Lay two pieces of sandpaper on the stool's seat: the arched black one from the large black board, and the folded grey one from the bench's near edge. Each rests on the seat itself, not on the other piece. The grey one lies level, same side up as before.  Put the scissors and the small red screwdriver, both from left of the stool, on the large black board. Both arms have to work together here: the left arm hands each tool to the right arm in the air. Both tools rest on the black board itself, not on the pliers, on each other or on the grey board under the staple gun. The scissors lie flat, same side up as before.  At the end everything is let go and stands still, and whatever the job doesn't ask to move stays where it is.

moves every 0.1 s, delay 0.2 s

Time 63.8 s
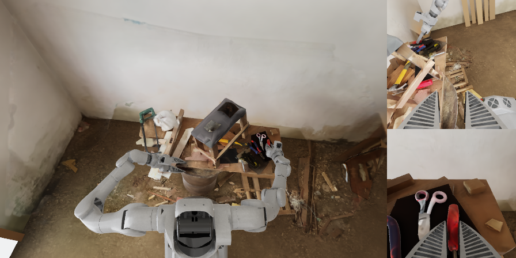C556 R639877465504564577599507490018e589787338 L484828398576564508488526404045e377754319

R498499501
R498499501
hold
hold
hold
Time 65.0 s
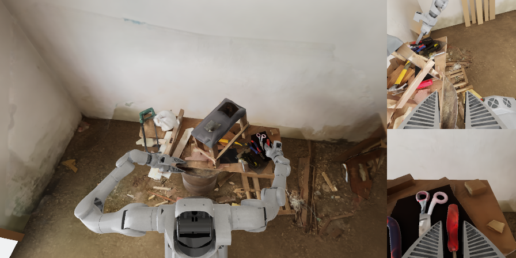C556 R639877466503564577599506490032e589787338 L484828398576564508488526404045e377754319

hold
R501486495
R501471491
R505462473499500500540
R506461459499500500540
R506471456498499499530
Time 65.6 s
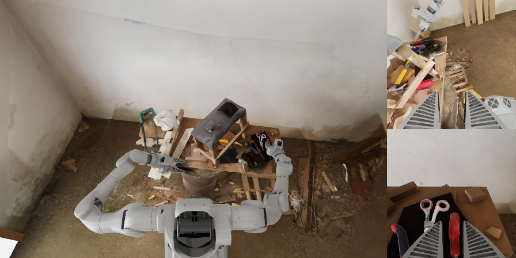C556 R639868465503563578599507490041e592788330 L484828398576564508488526404045e377754319

R503481460498499499512
R503487472498500499506
R501493480
R500497490
R501500496
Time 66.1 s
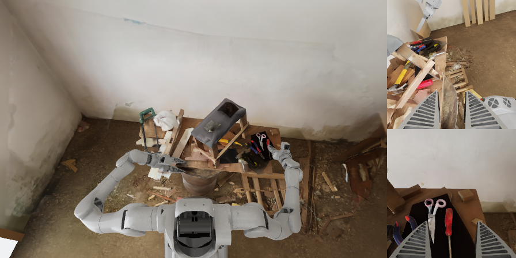C556 R641854449504564577599506490079e600789309 L484828398576564508488526404045e377754319

hold
hold
hold
hold
hold
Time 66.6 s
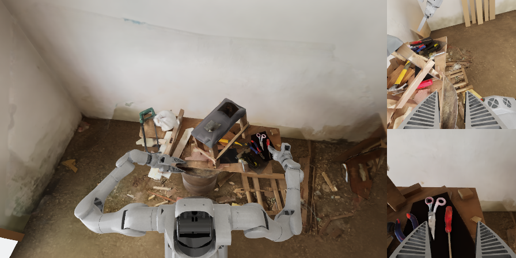C556 R641853447504564577599506490079e601789307 L484828398576564508488526404045e377754319

hold
hold
hold
hold
hold
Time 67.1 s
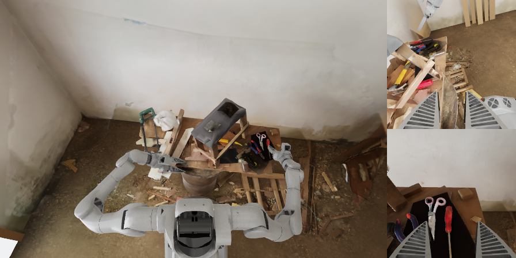C556 R641853447504564577599506490079e601789307 L484828398576564508488526404045e377754319

hold
hold
hold
hold
hold
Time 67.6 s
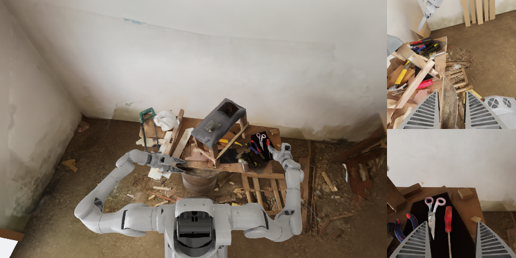C556 R641853447504564577599506490079e601789307 L484828398576564508488526404045e377754319

done
